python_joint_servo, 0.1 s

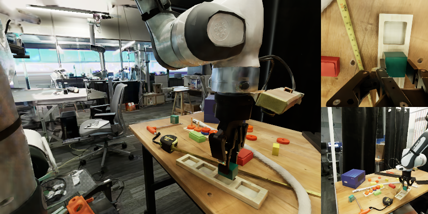R joints -4 -4 -19 -152 -4 148 -110, 387 -159 49, -2 -2 -100, -100 -2 2, 32. Camera 61 -307 261, 64 74 -21, 75 -66 -3
arm.servo_j([-0.065, -0.069, -0.324, -2.651, -0.066, 2.578, -1.922])
arm.gripper.move(0.032)

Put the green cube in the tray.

arm.servo_j([-0.061, -0.075, -0.326, -2.667, -0.024, 2.598, -1.937])
arm.gripper.move(0.000)
